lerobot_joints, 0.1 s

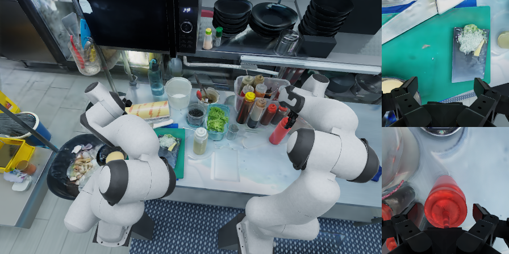R joints -10 8 -7 -121 1 128 48, 535 -509 212, -2 1 -100, -94 35 2, 85. L joints -107 47 117 -149 -59 99 7, 374 321 220, -3 -34 -94, -7 -94 34, 85. Camera -157 -13 1165, 53 3 -85, 10 -99 2
{"right_j1.pos": -10.2, "right_j2.pos": 8.0, "right_j3.pos": -6.5, "right_j4.pos": -121.1, "right_j5.pos": 1.3, "right_j6.pos": 127.8, "right_j7.pos": 47.8, "right_grip.pos": 100, "left_j1.pos": -106.7, "left_j2.pos": 47.0, "left_j3.pos": 117.4, "left_j4.pos": -149.2, "left_j5.pos": -58.6, "left_j6.pos": 99.1, "left_j7.pos": 6.8, "left_grip.pos": 100}

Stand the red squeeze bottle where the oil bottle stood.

{"right_j1.pos": -10.1, "right_j2.pos": 7.3, "right_j3.pos": -6.5, "right_j4.pos": -122.8, "right_j5.pos": 0.9, "right_j6.pos": 129.9, "right_j7.pos": 47.9, "right_grip.pos": 53, "left_j1.pos": -106.7, "left_j2.pos": 47.0, "left_j3.pos": 117.4, "left_j4.pos": -149.2, "left_j5.pos": -58.6, "left_j6.pos": 99.1, "left_j7.pos": 6.8, "left_grip.pos": 100}
